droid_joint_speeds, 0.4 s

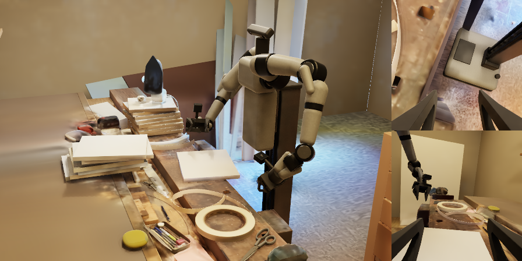R joints 50 79 4 -123 61 -58 -68, 225 -147 218, 18 93 31, 97 -22 10, 69. L joints -34 101 -85 -90 30 -43 -44, 151 380 135, 9 -66 -75, -94 -31 15, 44. Camera 905 1704 913, -32 -88 -34, -94 34 0

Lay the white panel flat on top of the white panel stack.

[0.13, 0.01, -0.57, -0.12, 0.06, -0.16, 0.10, 0.29, 0.10, -0.03, -0.05, -0.12, 0.70, 0.22, -0.36, 0.50]
